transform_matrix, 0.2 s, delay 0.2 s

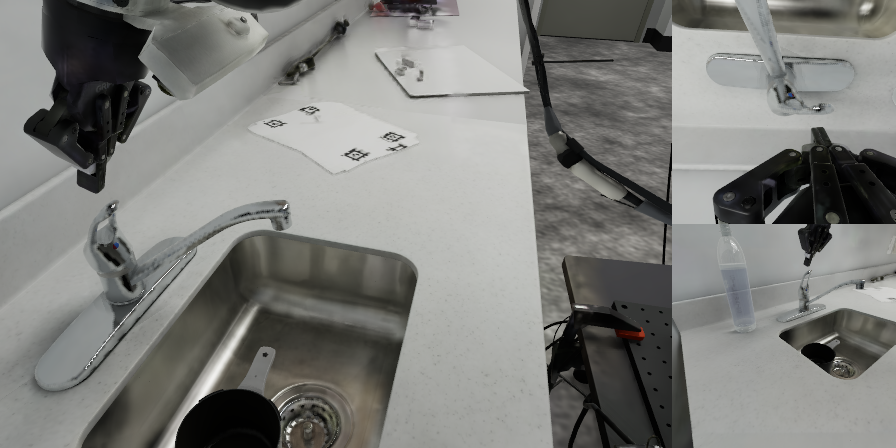R 752 136 195, 36 2 -93, 0 100 2, 0. Camera 452 448 406, 18 -80 -58, -97 -23 0
matrix: -0.933 0.001 0.359 0.752 0.009 1.000 0.020 0.136 -0.359 0.022 -0.933 0.195; gripper: 0.000

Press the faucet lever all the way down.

matrix: -0.939 -0.001 0.345 0.748 -0.002 1.000 -0.001 0.130 -0.345 -0.001 -0.939 0.176
